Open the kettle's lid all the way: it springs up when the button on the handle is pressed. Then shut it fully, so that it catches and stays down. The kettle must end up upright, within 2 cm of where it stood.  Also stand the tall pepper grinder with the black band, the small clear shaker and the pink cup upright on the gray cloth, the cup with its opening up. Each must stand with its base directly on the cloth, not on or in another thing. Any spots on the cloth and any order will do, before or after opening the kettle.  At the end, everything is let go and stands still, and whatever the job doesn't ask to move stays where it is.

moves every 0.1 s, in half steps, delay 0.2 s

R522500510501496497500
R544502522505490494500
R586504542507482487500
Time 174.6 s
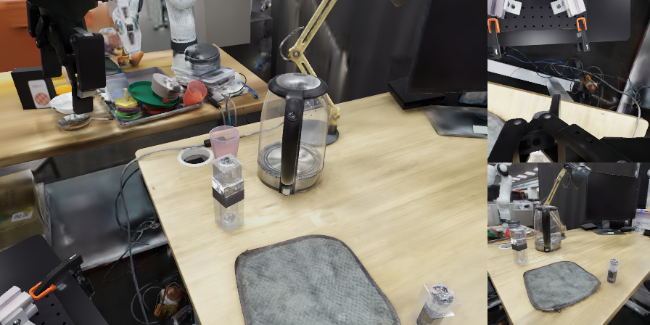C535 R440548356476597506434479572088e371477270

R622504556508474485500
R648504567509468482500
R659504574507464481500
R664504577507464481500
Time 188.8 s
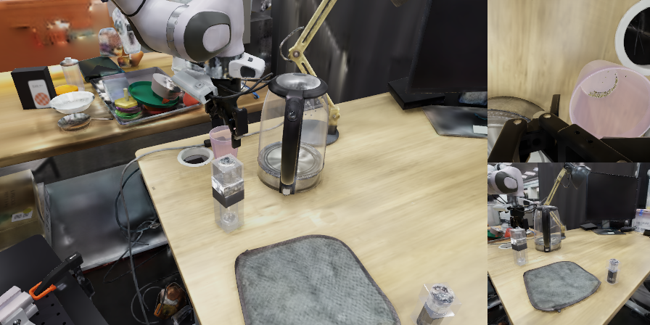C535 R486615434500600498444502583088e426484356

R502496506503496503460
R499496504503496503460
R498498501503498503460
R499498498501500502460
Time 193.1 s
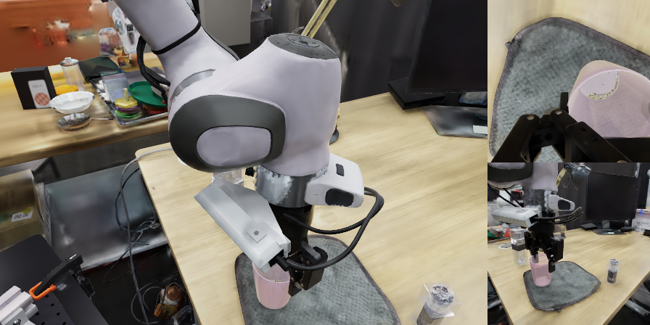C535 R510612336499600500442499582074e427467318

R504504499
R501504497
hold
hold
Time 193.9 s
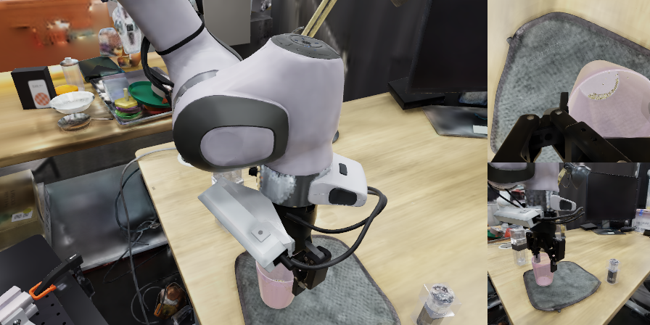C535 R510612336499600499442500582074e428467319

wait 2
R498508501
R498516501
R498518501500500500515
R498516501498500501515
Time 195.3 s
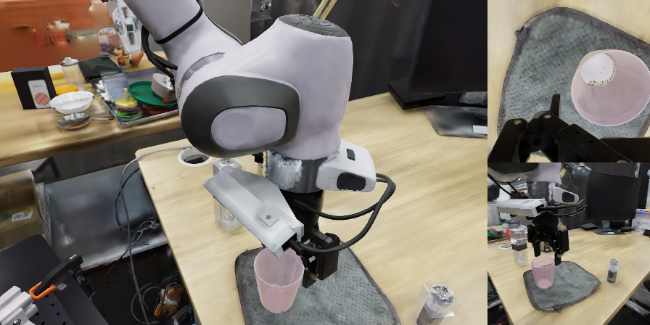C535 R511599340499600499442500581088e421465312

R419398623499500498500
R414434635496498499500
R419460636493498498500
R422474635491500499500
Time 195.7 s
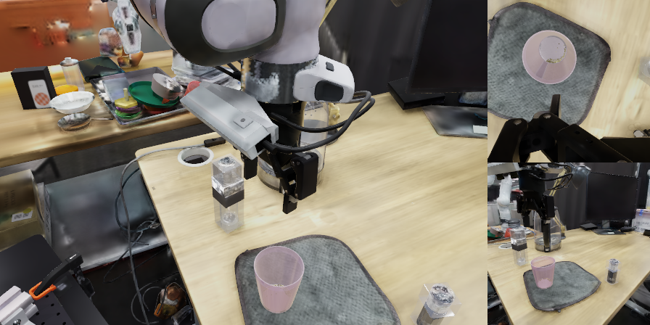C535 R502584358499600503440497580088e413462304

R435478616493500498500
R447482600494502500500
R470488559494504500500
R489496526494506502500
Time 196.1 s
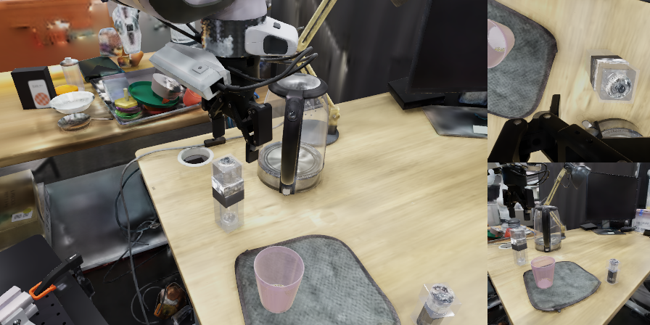C535 R489580380500600502437498578088e411462305

R501500504494508502500
R505500494494508502500
R502498493496508501500
R502498493496508501500
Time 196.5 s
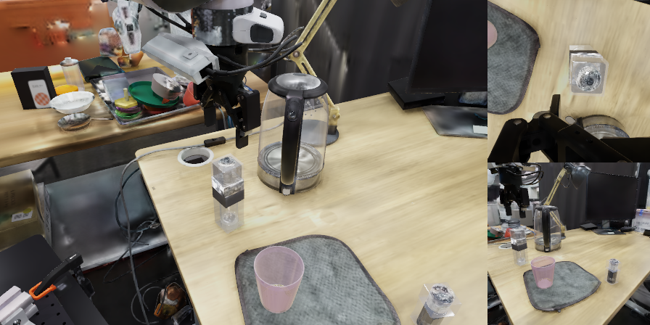C535 R488580382500600501437499578088e411462307

R503498495496506499500
R503498495
R503500497
hold
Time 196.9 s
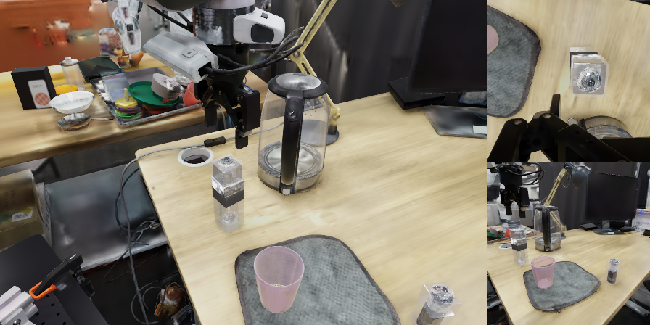C535 R488580382499600500440499580088e411462307

hold
hold
hold
hold
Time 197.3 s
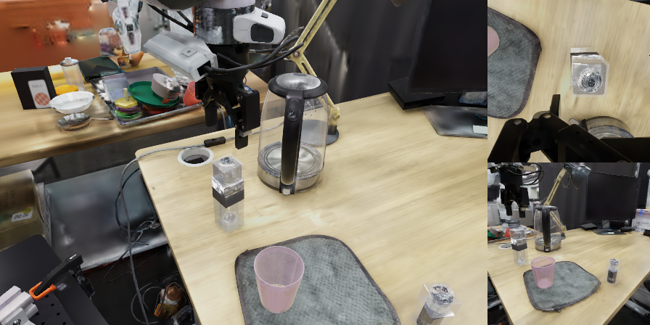C535 R488580382499600500440500580088e411462308

hold
hold
hold
hold
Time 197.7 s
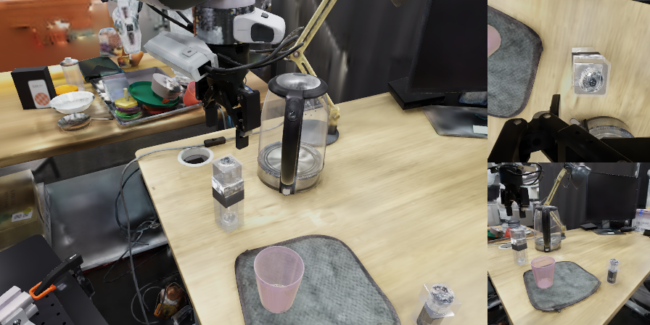C535 R489580382500600499440500580088e411462308

hold
R501532491502502499484
R505564484502504499484
R505586484502504499484
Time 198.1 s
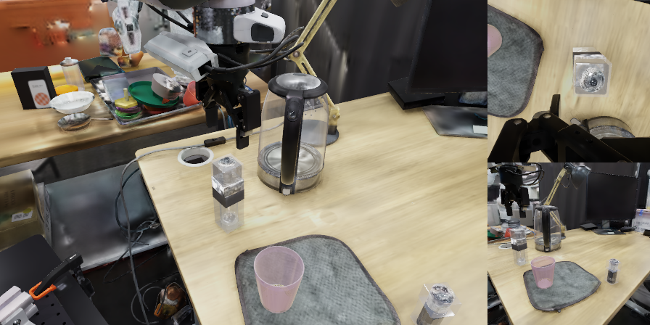C535 R489580381500600499440501580088e412462309

R502600487
R498592494
R496582501
R495554504505502503500
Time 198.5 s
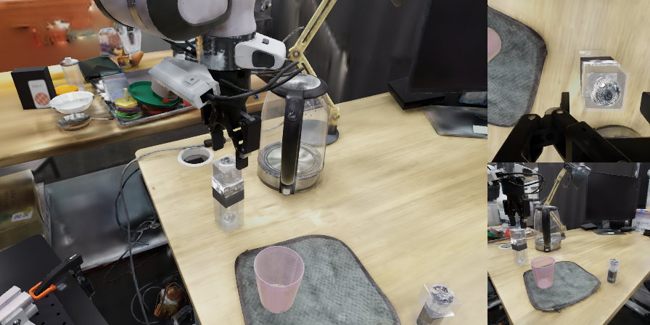C535 R490593379501600497441503581072e415463314

R494530506508502504500
R494512506508500504460
R492502507508500504460
R494500506507498502460
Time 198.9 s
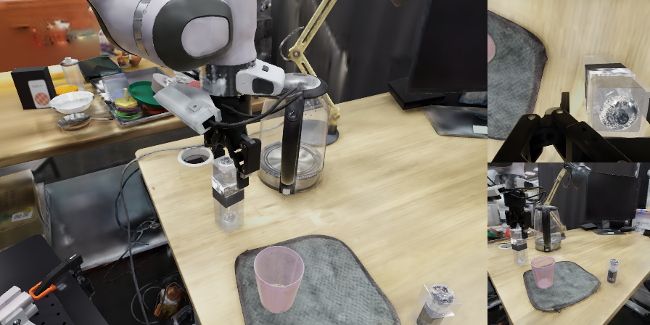C535 R490599379501600496442504581062e417464318

R494500506507498502460
R494500506507498502460
R495500504506498500460
R494500502504498501460
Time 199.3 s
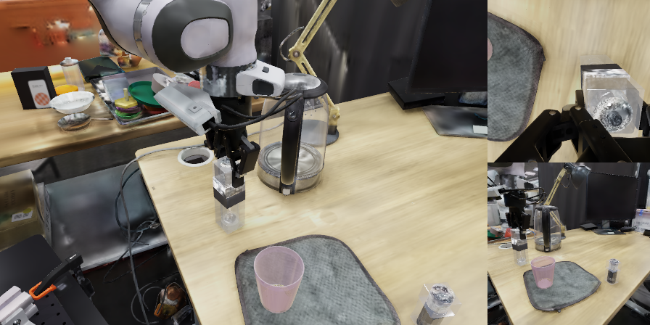C535 R490599379500600498442502581045e417464318

R494500500
R493500498
R491500499
R491500499
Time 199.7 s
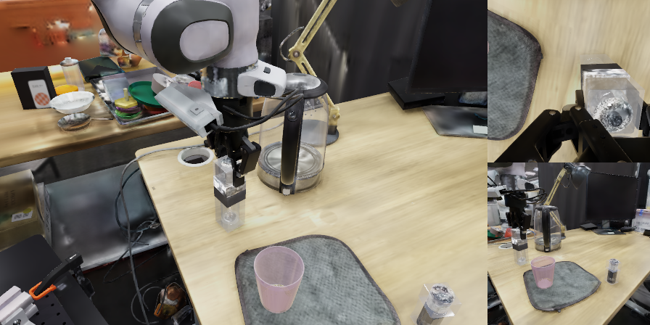C535 R490599380500600500441500581045e417464318

R502462493
R512424486
R554400458
R596386431
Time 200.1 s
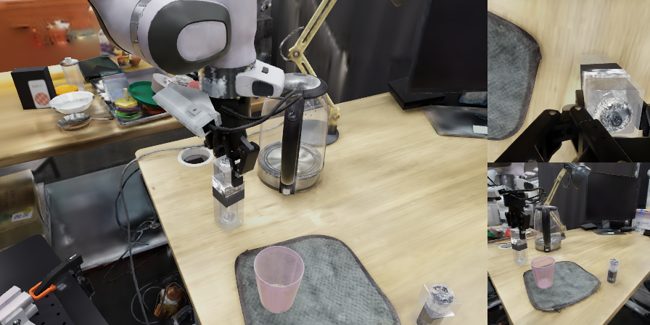C535 R489597379500600500441500581045e416464316

R637410403
R661444383495500497490
R666486380491500497490
R666516386489500499490
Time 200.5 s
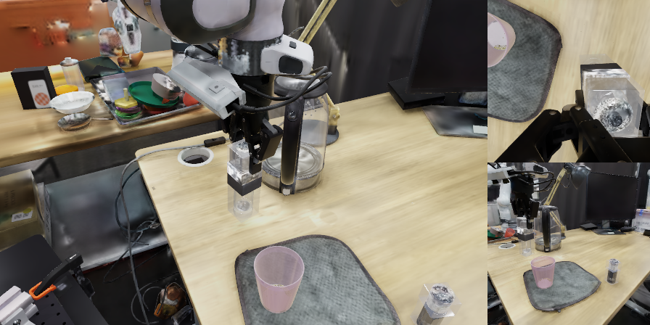C535 R506584366500600504441496581045e417463311

R641546415490502501490
R619566438490500501490
R586570467490500501490
R559564488489500499490
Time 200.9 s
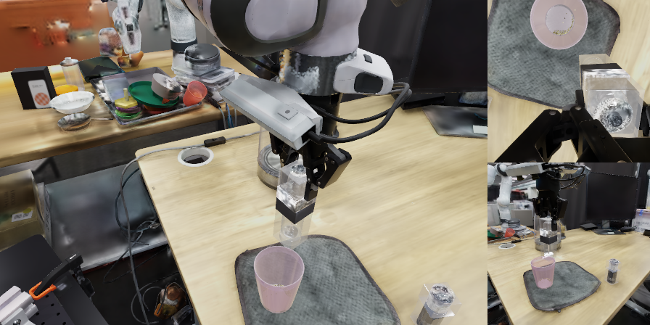C535 R522589352499600503442497581045e423465316

R541540498491500499490
R532516503
R528498502
R526490502
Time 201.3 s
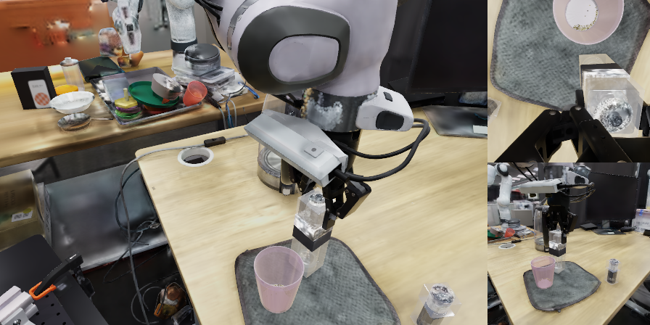C535 R525597351499600500442500581045e429468322

R525490501
R521494500
R513500496
R505506496
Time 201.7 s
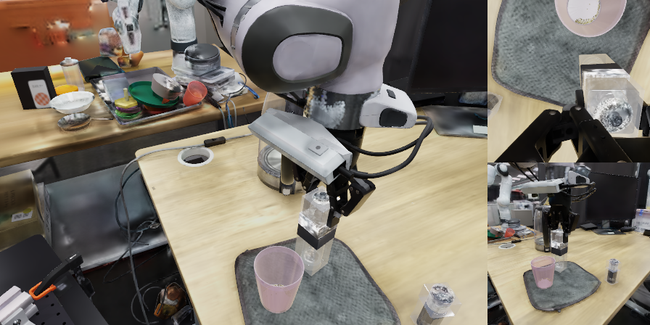C535 R527595352501600501442500581045e430468322

R501506496
R499504498
hold
hold
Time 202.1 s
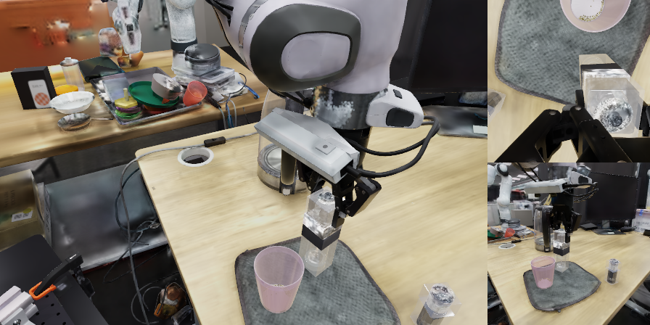C535 R528596351500600499442501581045e431469323

R497496499
R497496499
R497498499
R497498499
R497498499
R497498499
R497498499
R497498499
R497498499
R497498499
R497498499
R497498499
R497498499
R497506499
R497514499
R497514499500500500527
R497514499500500500527
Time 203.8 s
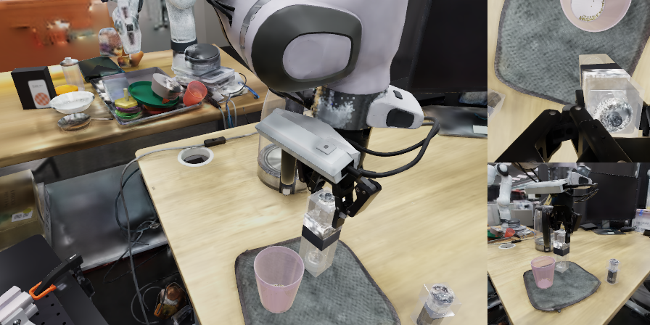C535 R528596352500600499442501581045e431469324

R500506500502500499527
R502500499502500499520
R502460499502500499507
R501422502
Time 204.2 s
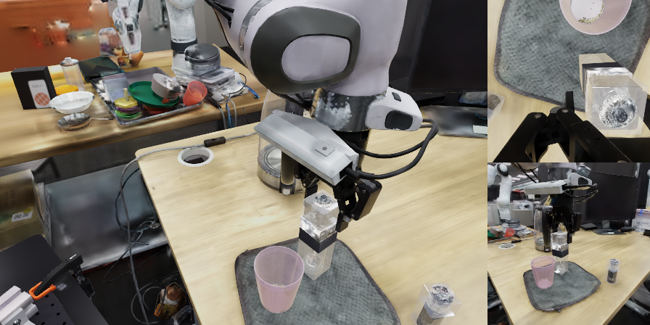C535 R528596351499600499442500581072e430469323

R511376495500504500500
R521346485500510500500
R560408458500528500500
R597484434500542500500
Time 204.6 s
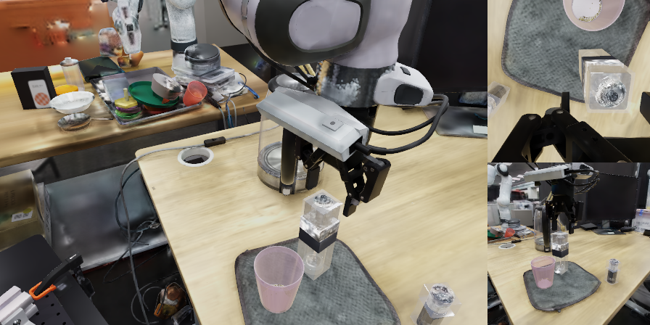C535 R530579350500600501442499581072e428467318

R627562417496552501517
R644610418495556504517
R659630424493556504516
R669634429492556502500
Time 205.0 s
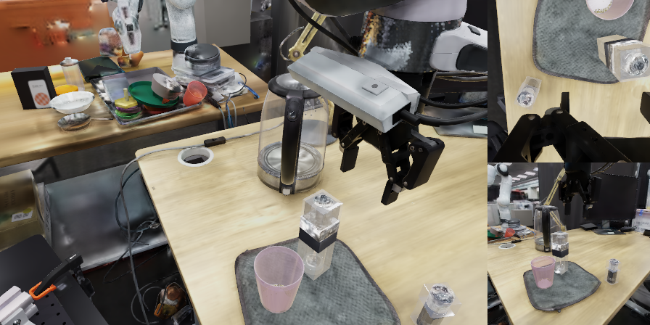C535 R541577338500600503458498591086e432469318

R654618444494550500500
R637602456496544499500
R593570482497530499500
R557544503500520500500
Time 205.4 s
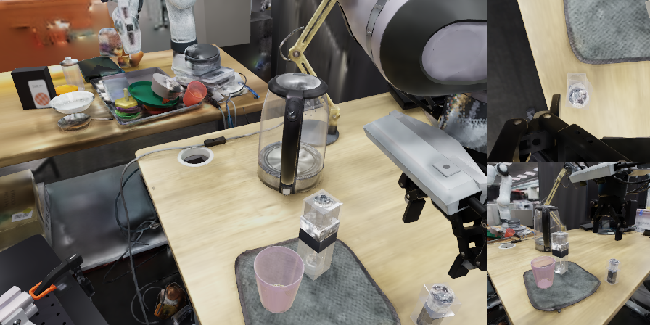C535 R561592325499600500481500598088e449479326

R531526518503512501500
R515516522503508501500
R511516522504508501500
R507520517503508501500
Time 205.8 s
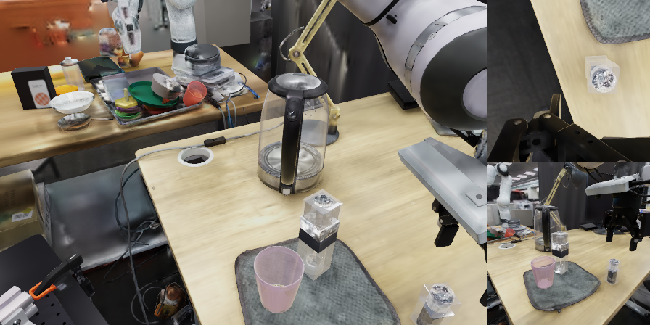C535 R567595324500600499487501599088e456486329

R506522513503506501500
R506518506
R507512502
R506506500
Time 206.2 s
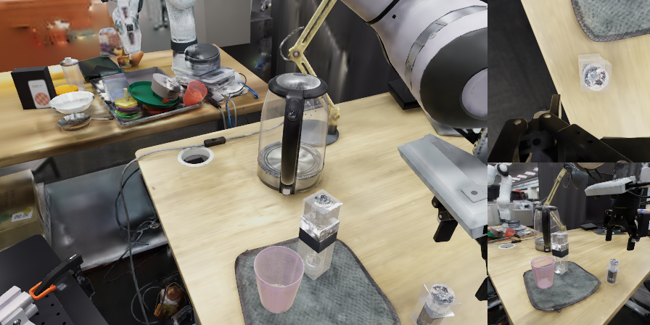C535 R567597326499600500490500599088e457487329

hold
R501496497
R499494498
R497496499
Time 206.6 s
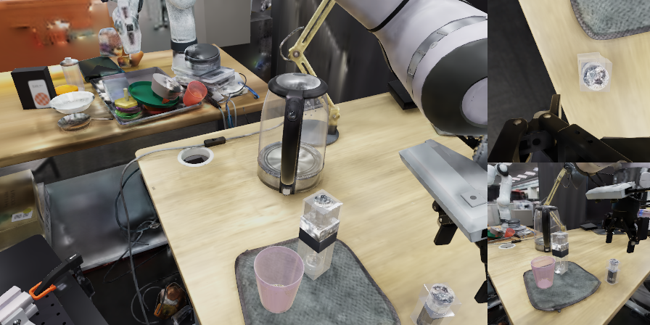C535 R568598326499600500490500599088e458488330

R496496499
R494498500
R494498500
R496498499
R496498501
R496498501
R496498501
R496498501
R496498501
R496498501
R496498499
R496500499
R496500499
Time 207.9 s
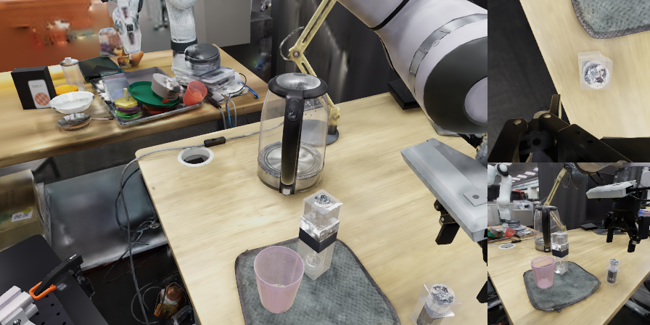C535 R569598326500600500490500599088e458488329

hold
hold
hold
hold
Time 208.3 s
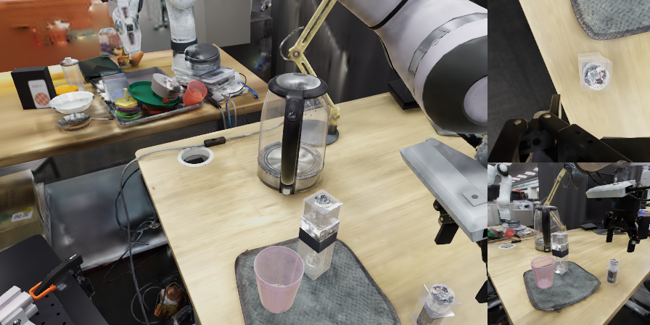C535 R568598325499600500490500600088e457488329

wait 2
R497532499499500498476
R495564497499504498476
R497582497499504498476
R503588495499504498493
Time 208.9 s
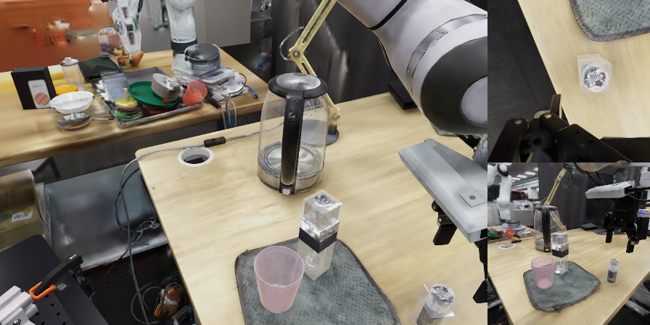C535 R567600326499600500490500600070e458488330

R511584495
R517578495
R519556494
R519536494
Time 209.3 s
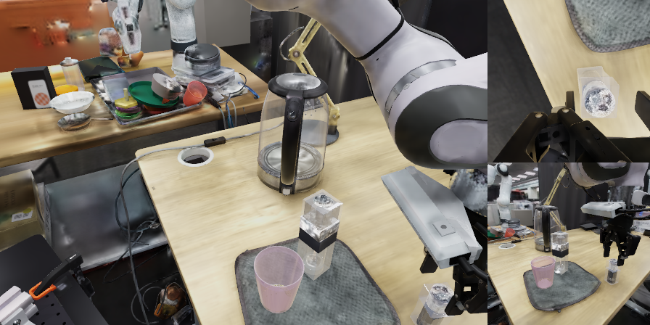C535 R565612326499600500492500600063e459491331

R519518494499498498460
R520510496501498497460
R518508497501500497460
R516508497500500500460
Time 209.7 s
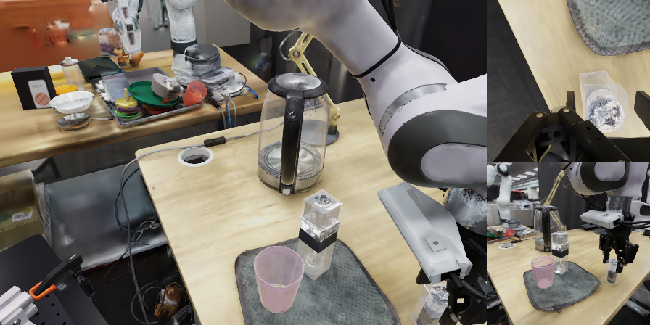C535 R566614325500600500492500600041e461493331

R512508498500500500463
R506508500498500501463
R501508502499500503463
R496508501
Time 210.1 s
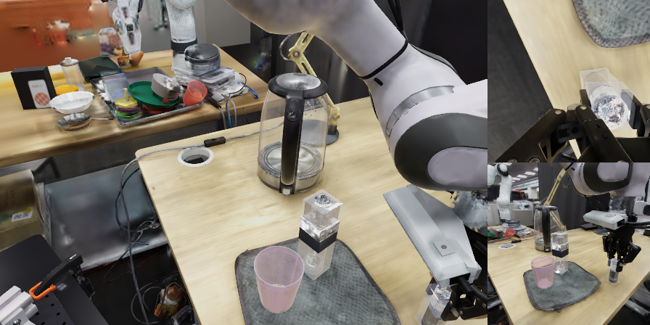C535 R568614325501600500492500600037e462493331

R494508502
R494508502
R492508502
R482474501499508503490
R470440503499516503490
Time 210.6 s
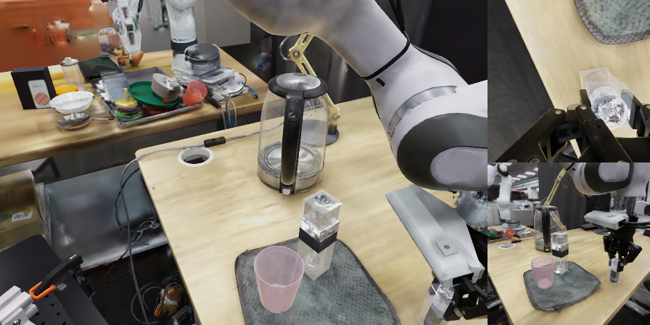C535 R568614325501600500492500600037e462493331

R433424506499540503490
R399410510499562503490
R366422512501576502490
R345442512501582502490
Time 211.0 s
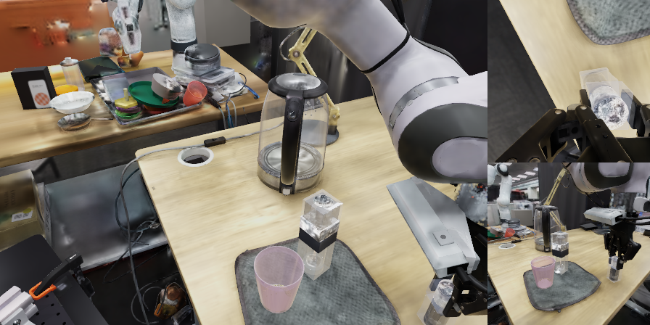C535 R564608326500600500511500599037e457489332

R337468508501584502490
R338490504498584501490
R360516501498568501490
R385536500499554498490
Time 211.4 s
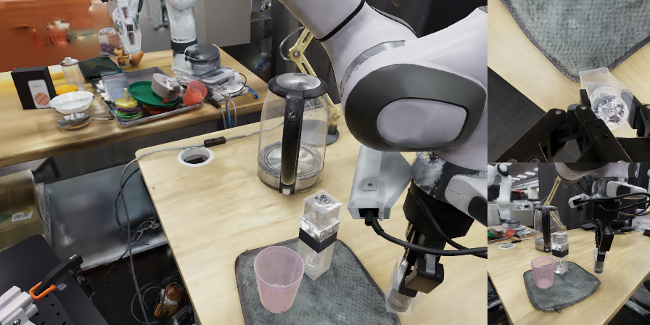C535 R548604328499600500547500588037e447481332

R422540497499532498490
R451538496499520498490
R471520501502512499490
R482506503502508499490
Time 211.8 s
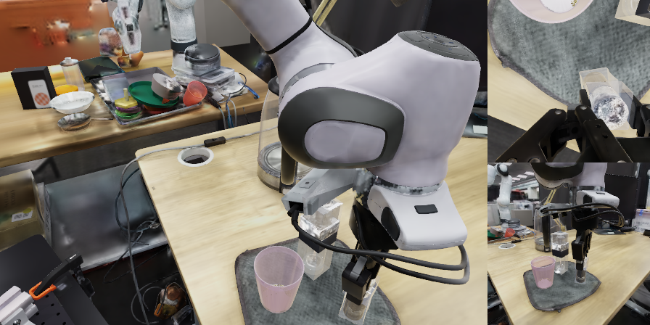C535 R536611328499600499563501578037e441477332

R489498504501508497490
R490496503501508497490
R490496503501506497490
R489496504502506499490
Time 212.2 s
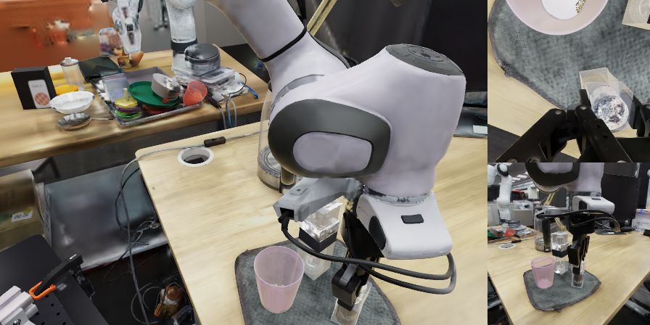C535 R536613328499600499564501577037e442477332

R489496504
R490494503
R490494503
R490494503
